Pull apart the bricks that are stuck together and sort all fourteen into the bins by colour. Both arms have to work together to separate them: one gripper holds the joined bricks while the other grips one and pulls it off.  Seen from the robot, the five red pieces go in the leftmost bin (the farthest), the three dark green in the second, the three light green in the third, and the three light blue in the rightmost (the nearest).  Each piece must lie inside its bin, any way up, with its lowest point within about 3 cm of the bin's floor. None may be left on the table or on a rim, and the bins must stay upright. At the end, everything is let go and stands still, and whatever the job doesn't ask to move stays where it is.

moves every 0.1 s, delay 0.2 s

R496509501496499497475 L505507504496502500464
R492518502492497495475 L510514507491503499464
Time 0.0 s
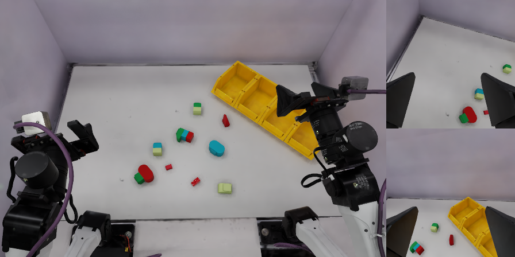C559 R567625356477477595595515527094 L424649340481513597596480521095

R484536504484494489482 L519528514482506498474
R477550506478492485500 L527538520475508497500
R470564507471488479500 L533548524467510496500
R468570506468486476500 L539554525462511496500
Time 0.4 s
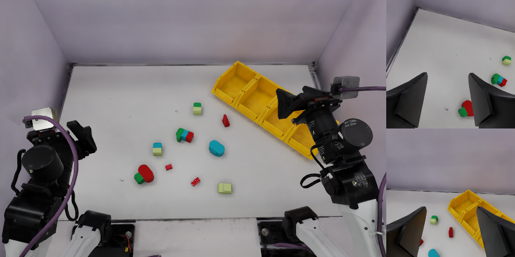C559 R563634357471491595595512530070 L429656344487526596597482518059

R469571504467484474500 L544558525459512495500
R469573502467482473500 L548559523458513495500
R468572500467480473500 L548559521458511495500
R468570499468478474500 L548555519458510495500
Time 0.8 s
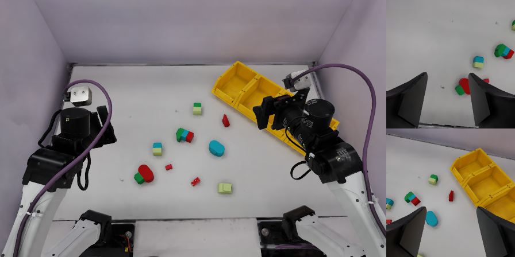C559 R554654362461528588592503539070 L438672352494559580598488516059

R468569498468477474500 L548554518458508497500
R468565498469476476500 L547551517458507498500
R467564499470475477500 L547552516459506500500
R467566500470475479500 L545553513459504502500
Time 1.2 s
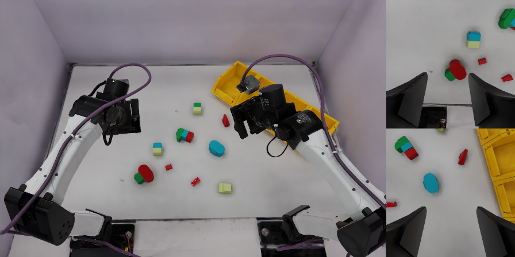C559 R542682365461573556580498560070 L454694362501592540599495510059

R472561499477480484500 L538549507468502502500
R475555499484485489500 L532544502476501502500
R483539498493491495500 L520532493485500501500
R485526502498494499500 L513522493492499500500
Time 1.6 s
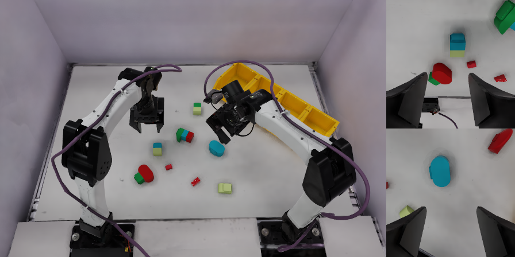C559 R532706367470593523566503575070 L466714370499600508600501506059

R488516505502497502500 L507514493496499499500
R492515505502498502500 L505512494
R494511502 L503510493497499499500
R495506502 L503507492497499499500
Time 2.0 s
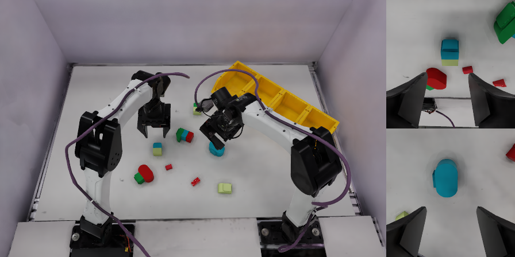C559 R529712368471594520564503577070 L469719370498600503600502505059

R495502501 L503503492497499499500
R496501500 L502503491496499500500
R497501499 L502502491496499500500
R497501498 L502502491496499500500
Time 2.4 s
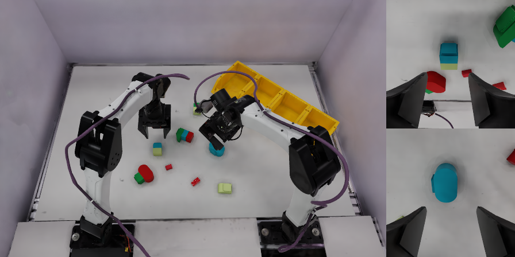C559 R529714369471593521564503577070 L469721370499600503600501506059

R497502498 L502502491496499500500
R498501498 L502502491496499500500
R499502499 L502502491496499500500
R499502499 L502502492497500500500
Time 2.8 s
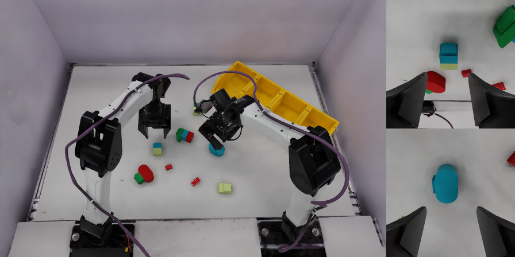C559 R528714368470593521563503578070 L469721370499600503600501506059

R499502499 L501502493
R499502498 L500502494
R499501498 L499501495
R499501498 L499501495
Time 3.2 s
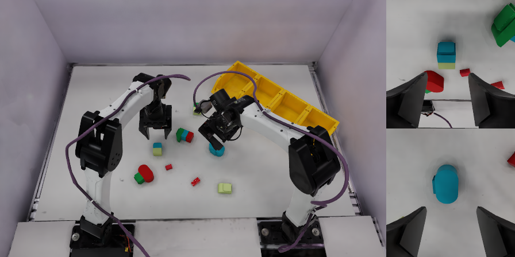C559 R528714369470593521563503578070 L470721369500600503600500506059

R499501498 L498501495
L498501495
L499501496
L499500496
L499500497
L499500497
L499500497
L499500497
L499500497
L499500497
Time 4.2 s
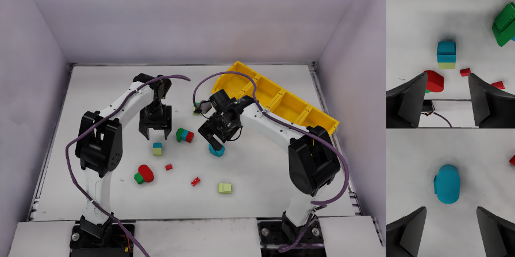C559 R528715368470593521563503578070 L470721369499600502600500506059

L499500497
R495508502501501500500 L499510499499500500500
R490516504502502501500 L499519501500499499500
R488524506 L498528502
R490528507502503500500 L499532505
R493527509502503500500 L499530508503499499500
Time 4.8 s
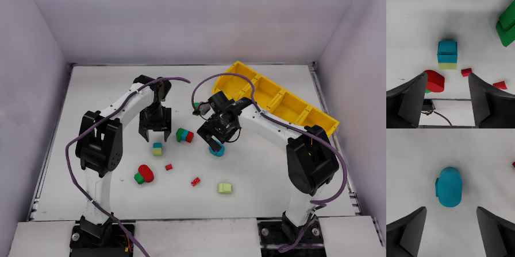C559 R526719367469593520561503579070 L469725367499600499600501506059

R495526509502503500500 L499528509503500498500
R497520507502503500500 L499522508503500499500
R499515505501503500500 L498517506
R499507505502503500460 L501508507503500499500
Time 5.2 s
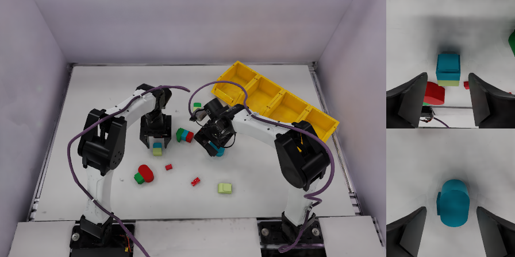C559 R524728368470594519562504579070 L469734366498600497600502506059

R499502505502503500460 L502501508504500499500
R500500505502503500460 L502498509504500499500
R500499504501503500460 L501498509504500499500
R501500503501503500460 L501498509504500499500
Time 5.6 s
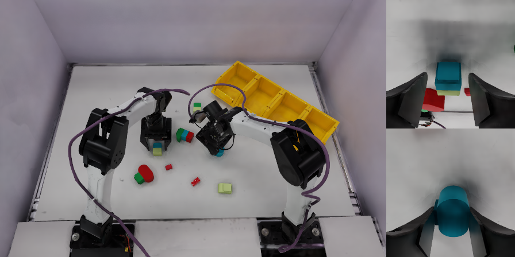C559 R524730368470593519562504579042 L469736365498600497600502506059

R501500502501503499460 L501498509504500499500
R502488500501502500490 L501498508504500499500
R503477498 L501498508504500499500
R510458498 L500498507503500499500
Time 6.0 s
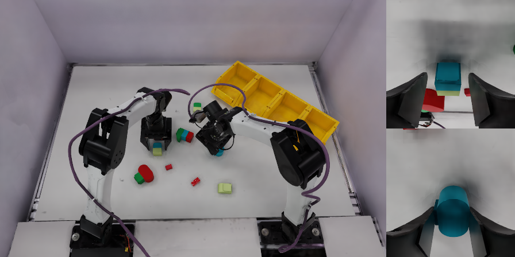C559 R524730368469593519562504579042 L469736366499600498600502506059

R517438498 L500497506
R536426505502503499490 L500497505
R554423510503504499490 L500497505
R579437511501506496490 L500497505
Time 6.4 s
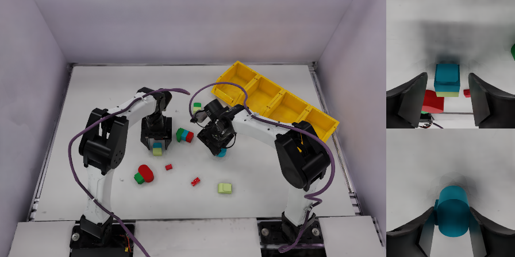C559 R526723367471594518562505579042 L469736366499600498600501506059

R592451508498505494490 L500497506
R594460506497503494490 L500497505
R592462506497501495490 L500497505
R591466506498501497490 L500497505
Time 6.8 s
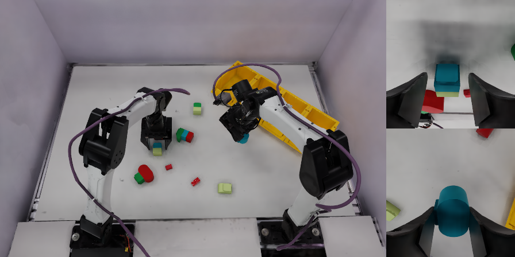C559 R551706373475595521569502572042 L469736366499600498600501506059

R591470505499500498490 L500497505
R591478505499499499490 L500497505
R590485505499499499490 L500497505
R584493506498498499490 L500497505
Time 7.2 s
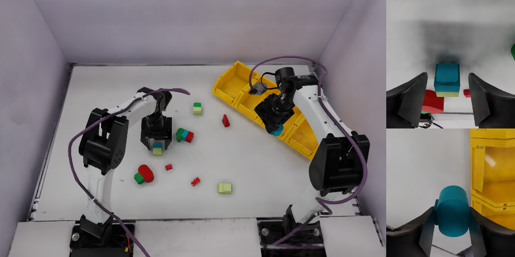C559 R581700376479596521574501568042 L469736366499600498600501506059

R578499506497498500490 L500497504
R562500505498497501490 L500497504
R549499504499497501490 L500497503
R529501500 L500497503
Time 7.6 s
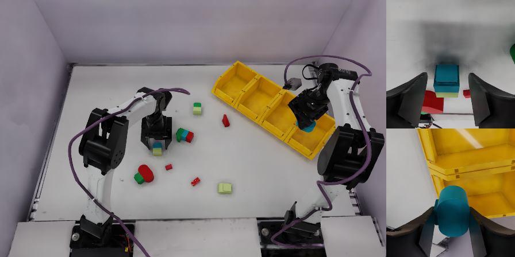C559 R607701380481596520576501565042 L469736367499600499600501506059

R515503499500498501490 L500497503
R506501498 L500497503
R503499498 L500497503
R503499497 L501497503
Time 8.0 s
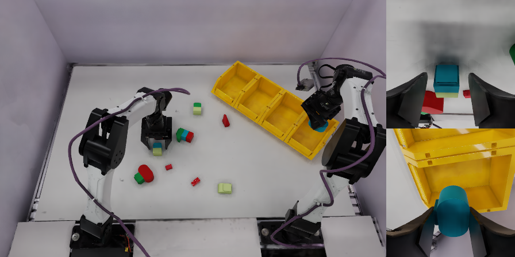C559 R614703381481596519574502567042 L469736367499600499600501506059

R503499497 L501497503
R503499497 L501497503
R503499497 L501497503
R503499497 L500497503
R502499497 L500498502
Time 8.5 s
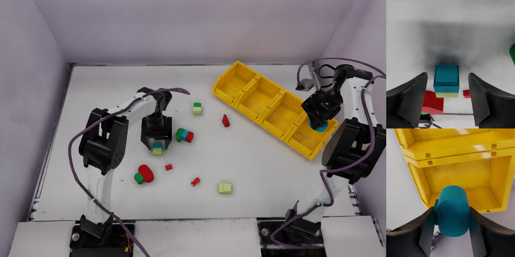C559 R614703381480596519574502567042 L469736367499600499600501506059

R500499498 L500498501
R499499498
hold
hold
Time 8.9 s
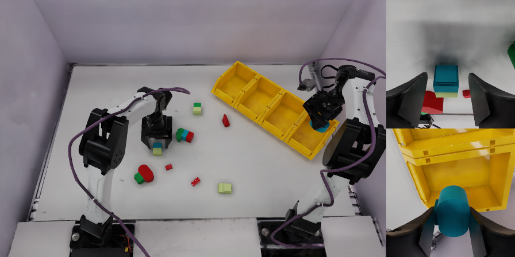C559 R615703381480596519575502567042 L469736367499600500600501506059

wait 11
R497509502499499506490 L499494505502499499500
R495520504499498511490 L497490510504498499500
R495532505498498515490 L497491510503498499460
R497541505497498517490 L497494508502498500460
R498544505498499514490 L497498503501499500460
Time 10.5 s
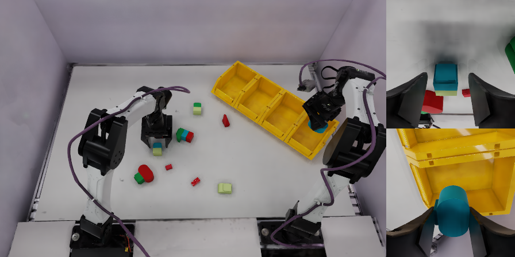C559 R614705381474595518574507567042 L470734368500600502600500506054

R498545505499499511490 L497501499499499501471
R498540505501499506490 L497501499499499501471
R498534505502499503490 L496501499499499501471
R498526504 L497496495498500501490
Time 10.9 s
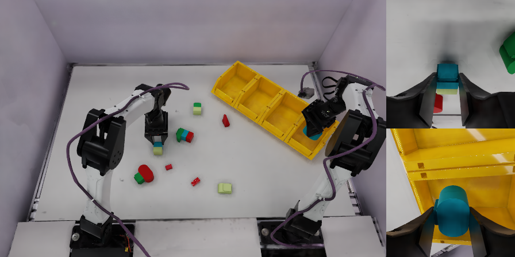C559 R614718380462592513572520566042 L470733370501600504600499507031

R499521504502500501490 L498491492496500502490
R500514505502500501514 L505477495496496499490
R500509505501500501511 L513465499496492496490
R499487501501500501511 L531464506495482489490
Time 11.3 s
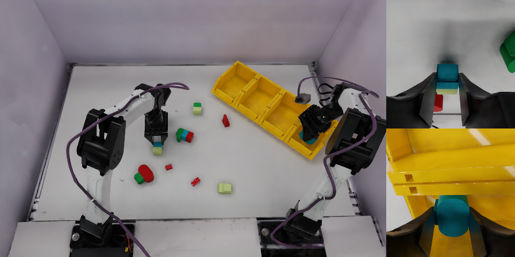C559 R614725380461591513571521567042 L470731370501600503600499507031

R498466497 L546468507492473482490
R495446496 L561479508486466477490
R493430498502501500500 L571491509480463475490
R482431495503502496500 L571503508476465476490
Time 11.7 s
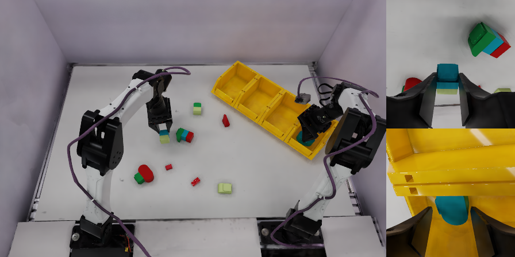C559 R613723380460591512571523566053 L478718377512599509597486520031

R471439492503502493500 L568508505474469478490
R450457491506501488513 L555507501476474482490
R435470495511499483513 L546504501479479485490
R424483493516499482510 L534505499483484489490
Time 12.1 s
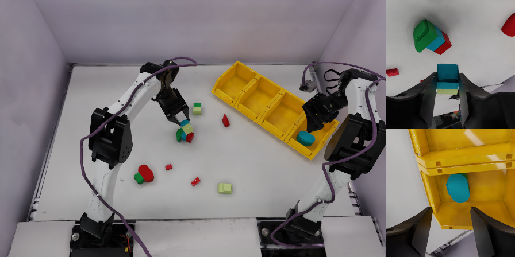C559 R607703380464592518572515568056 L500713383535594503579468552031

R423486498523501482500 L527508498485488492490
R424486502529504487500 L519512495487492495490
R423484506533506491500 L514514495489495497490
R421482508536507499500 L510516494490497498490
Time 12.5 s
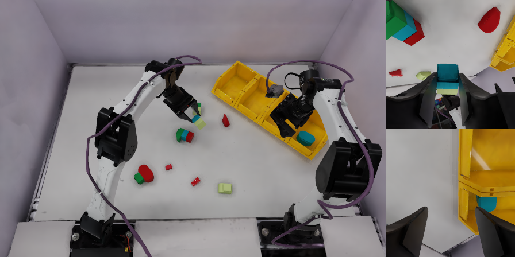C559 R582700373475594523566499575065 L507710385543590502569466563031

R418480510538508506500 L508516495491498499490
R416479509537508515500 L507517494492499499490
R414477508536508521500 L506517494492499499490
R413485512529507523500 L506517493492499499490
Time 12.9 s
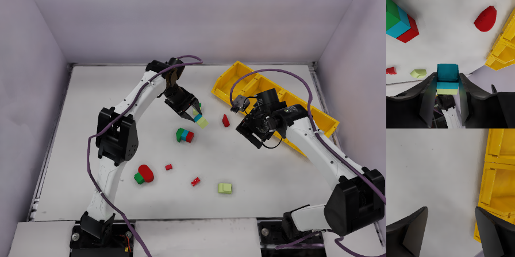C559 R552698365473584548560475576066 L508709385545590501567466566031

R412494515523506522500 L506517493492499500490
R424497528517506517500 L506518493492499500490
R437502537512505512500 L506518494492499500490
R457500540509506508500 L506518493492499500490
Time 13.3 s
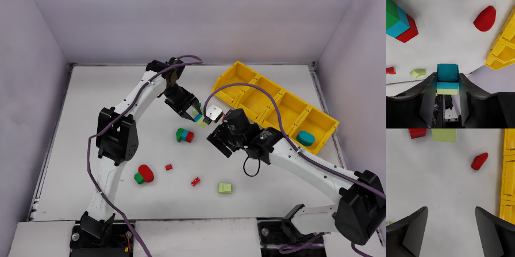C559 R529700363461570560561471574066 L509709385545589501567466566031

R468491542510506508500 L506518494492500500490
R476485535511505508500 L506518493492500500490
R482486528509504507500 L506517493492500500490
R488486523508504506500 L505518493492500500490
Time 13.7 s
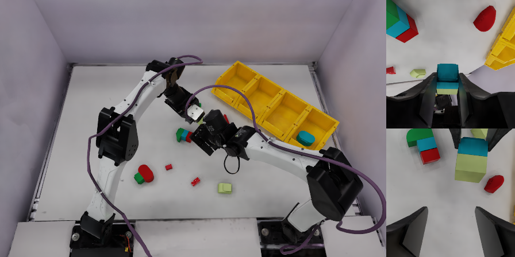C559 R517707370460569560562472574066 L509709385545589501567466566031

R490483520508504506500 L505517493492500500490
R492481518508504506500 L506517493492500500490
R492481517508504506500 L506517493493500500490
R492481517508504506500 L506518494493500500490
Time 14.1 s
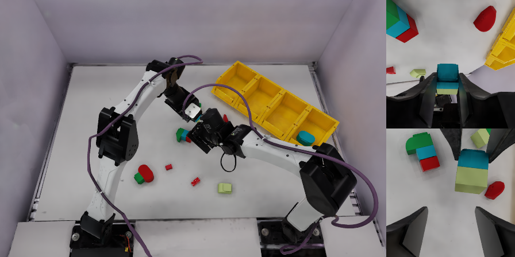C559 R516709371460569560562472573066 L509709385545589501567466566031

R492482517508504506500 L506518494493500500490
R492481517508504506500 L506518494493500500490
R493482517508504506500 L506518493493500500490
R493482517508504505500 L506518494493500499490
R493482516508504505500 L506518494493500499490
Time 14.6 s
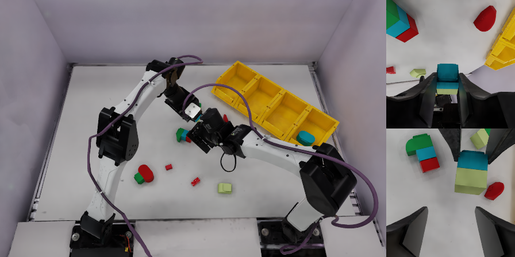C559 R516708371459568561562472573066 L509709385545589501567466566031

R493482516508504505500 L506518494493500500490
R493483516508504505500 L506518494493500500490
R493482516508504505500 L506518494493500500490
R493482516508504505500 L506518494493500500490
R493483516508504505500 L506518494493500500490
R493483516508504505500 L505516494493499500490
R493483516508504505500 L504511495495499499490
R493483516507504505500 L502503497497499499490
R494483516507504505500 L500500498
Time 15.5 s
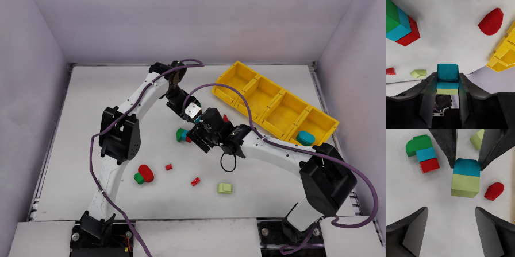C559 R515708371459568561562472573066 L510714384544590496567470568031

R494484515507504505500
R495487513506504504500
R496488512506504504500
R496489512505504504500
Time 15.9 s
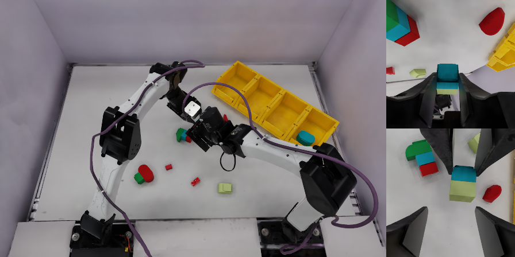C559 R515707372458566562563471573066 L510713384545589496567470568031

R496489511505503504500
R496489511505503503500
R496489511505503503500
R496489511505503503500
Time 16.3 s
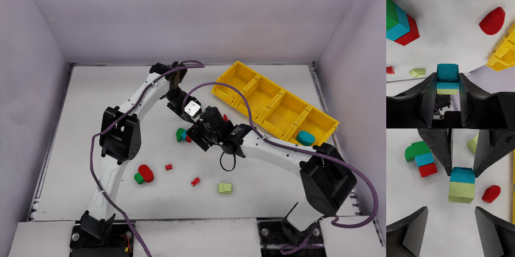C559 R515707372459566563563471572066 L510714383545589495567470568031

R496489511505503503500
R496489511505503503500
R497490510504503503500 L499498501
R498493507503503503500
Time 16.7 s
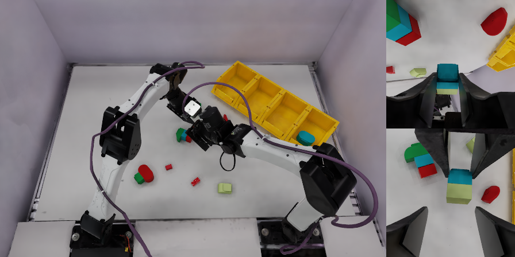C559 R514706373459565564564470571066 L510714383545589494567471568031

R499496504502502502500
R500498502
hold
hold
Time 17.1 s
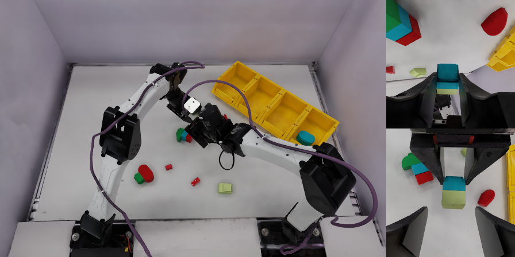C559 R514704375458562566565470570066 L510714383545589494567471568031

hold
R499504506500504502500 L500499500
R499508512501507504500
R499511513500507503500
R499511512500506502500 L500498501
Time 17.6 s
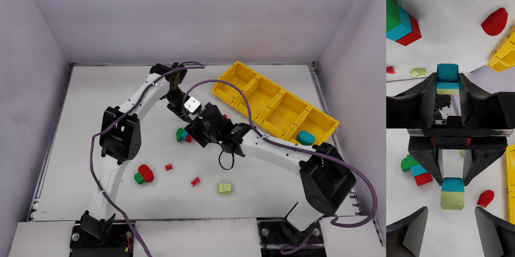C559 R513705376459562567567470568066 L510714383545589494567471569031

R499505507500503502460 L500498501
R498499505501502502460 L500498501
R499496503501501502460 L500497501
R499496503501501501469 L500497500
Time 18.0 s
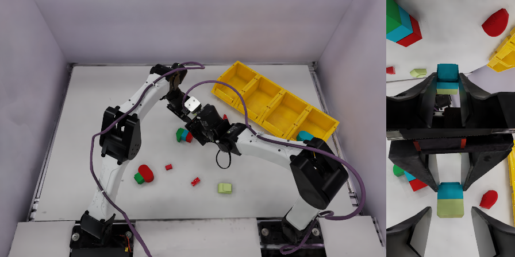C559 R513709378462562568570471565031 L510715383545589494566471569031

R499496503501501501470 L500497500
R499496503501500501470 L500497500
R504494495 L500497500
R509491488 L500497500
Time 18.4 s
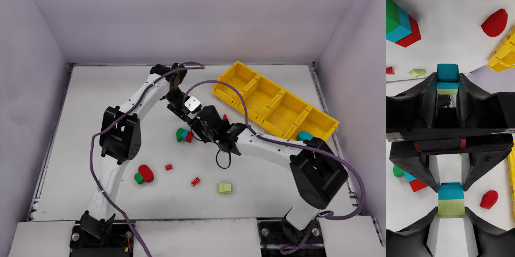C559 R513709378462562568570472565031 L510715383545589494566471569031

R522486479 L499497500
R535482470 L499497500
R553483477500501499490 L497499502
R566487489498502497490 L491503508504499505490
R576498507495503494490 L494505505502496508490
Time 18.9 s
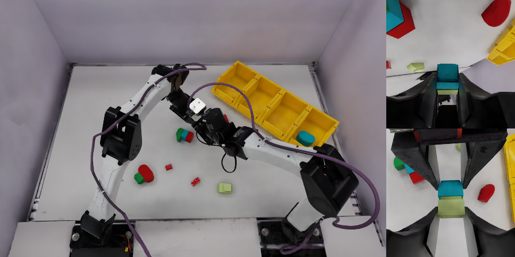C559 R520703373461559570572472564031 L513713381548587492567470568031

R579511513491501490490 L498507501500494512490
R578518515489499489490 L504511495498488520490
R575517515489497490490 L510515491497484527490
R570512518490496493490 L515525484498480534490
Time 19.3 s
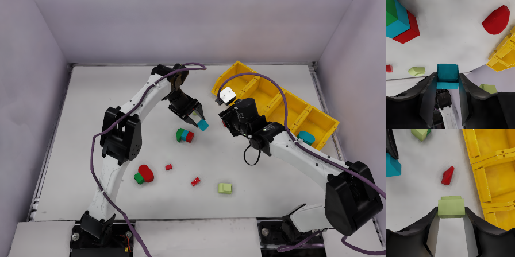C559 R546700382472561574578470554031 L512714383542590495565473571031

R566507522491495495490 L513538481498476540490
R564505525492494497490 L503549484499476539490
R563505524493494498490 L495551490501477535490
R556506521493494500490 L486547496502483526490
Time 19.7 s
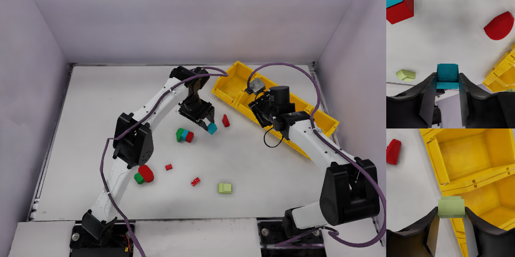C559 R570701390481567572580468550031 L521716378522597500560486579031

R549506519494494501490 L484540502502488518490
R535505514495493501490 L484532506502493512490
R525505510496493502490 L489526507502496509490
R513504505496493502490 L492519507503497506490
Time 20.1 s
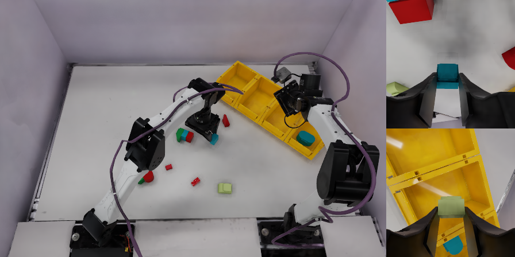C559 R594701401486570570582468548031 L521728374501600500550499587031

R507504502497493503490 L492516506502498506490
R499504499497493503490 L491516504501498506490
R494505496497494503490 L492511504502499506490
R491505495497494503490 L492511504502499506490
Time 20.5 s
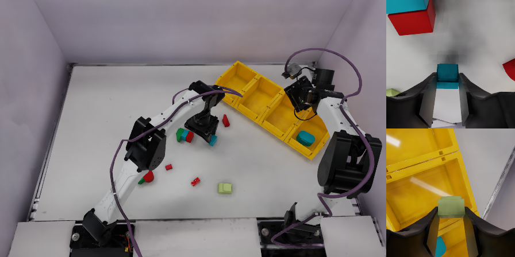C559 R601701404485570570581468549031 L520731375500600501549499587031

R490504495497494503490 L492511504501499506490
R491504495497495503490 L492511503501499506490
R491504495497495502490 L492511503501499506490
R491504495497495502490 L492511503501499506490
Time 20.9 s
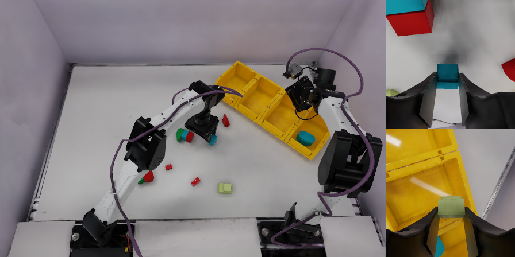C559 R601701404484570570581469550031 L521731375500600502548498587031

R491504495497495502490 L491511503501499506490
R491504495497495503490 L491511503501499506490
R491504495497495503490 L493510502500499505490
R492504495497495503490 L493510502500499505490
R492504495497496503490 L494510501500499504490
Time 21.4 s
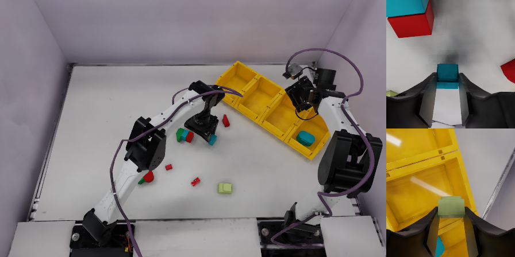C559 R601701404484570569581469550031 L520731376499600503548498588031

R492504496497496502490 L494510501500500504490
R492504496498496502490 L494510501500500504490
R492504496498496502490 L494510501500500504490
R492504495497496502490 L494510501500500504490
R492504495497496502490 L494510501500500504490
R492504495497496502490 L495510500499500504490
R492504495497496502490 L496509500499500503490
R492504495498496502490 L497508499
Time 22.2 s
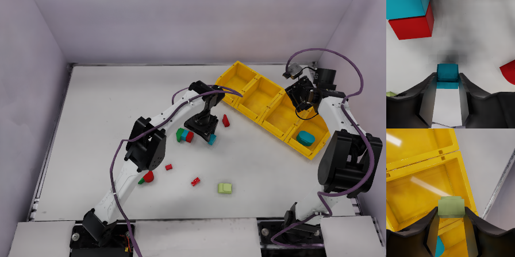C559 R601701404484570569581469550031 L519731376498600504548498588031

R492503496498496502490 L498503499
R493502497499496502490
R494502498499497502490
R494502498499497502490
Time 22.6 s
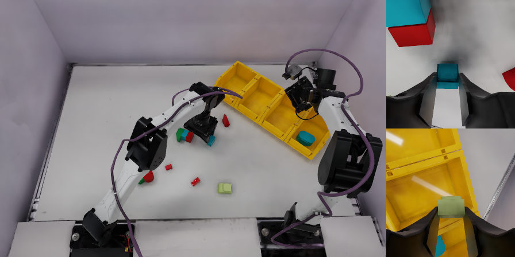C559 R600702403483571568580470552031 L519733376496600503548499588031

R495502498
R495502498
R496502498
R496502498
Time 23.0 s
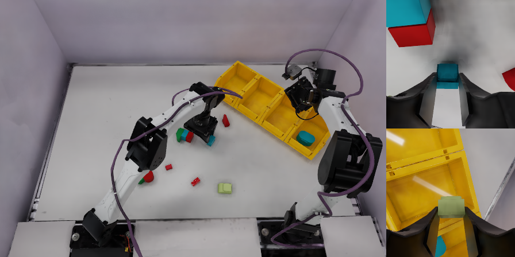C559 R600702403482571568580470552031 L519733376496600503548499588031

R497502498
R497502499
R498502499
R495513503 L499500499500500501523
